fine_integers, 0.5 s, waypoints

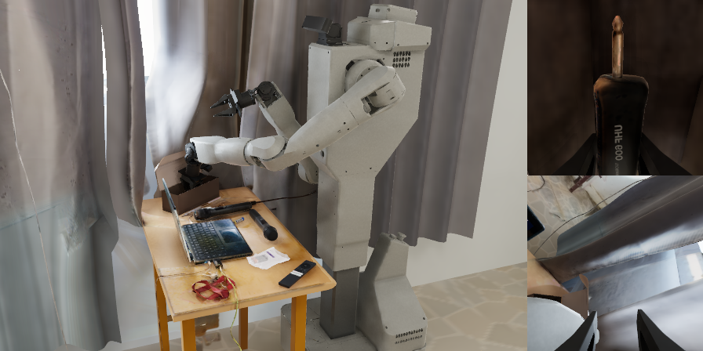R 477 -179 430, 95 -9 -31, 22 -51 83, 31. L 554 -343 52, 9 -26 -96, -56 79 -26, 30. Camera 976 1694 874, -33 -88 -34, -94 35 0
47703,-17905,42965,18811,9822,12959,3087,55358,-34303,5205,-9237,29573,-4299,2990

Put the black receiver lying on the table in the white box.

47701,-17917,42954,18805,9820,12958,3192,55094,-34648,4390,-9102,29731,-4150,4490
